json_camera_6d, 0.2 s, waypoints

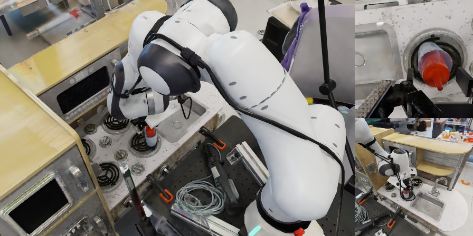R -107 42 1222, -2 63 78, -74 51 -43, 62. Camera 1077, 0 -63 -78
{"arm": {"position": [-0.107, 0.042, 1.222], "rotation": [0.672, 0.583, -0.457, -0.741, 0.513, -0.434], "gripper": 0.062}}

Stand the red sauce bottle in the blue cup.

{"arm": {"position": [-0.104, 0.023, 1.195], "rotation": [0.672, 0.575, -0.467, -0.741, 0.521, -0.424], "gripper": 0.062}}
